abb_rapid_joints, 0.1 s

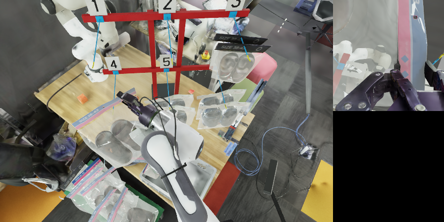R joints 14 -12 0 -104 82 156 -5, 652 199 782, 76 64 -9, -4 19 98, 40. Camera 190 140 1439, 49 -12 -86, -22 -98 1
MoveAbsJ [14.1,-12.5,-0.1,-104.4,82.0,155.5,-5.4], vmax, fine, tool0;
g_MoveTo 39.9;

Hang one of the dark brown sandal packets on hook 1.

MoveAbsJ [14.6,-6.6,3.6,-95.6,79.0,165.0,1.7], vmax, fine, tool0;
g_MoveTo 0.2;
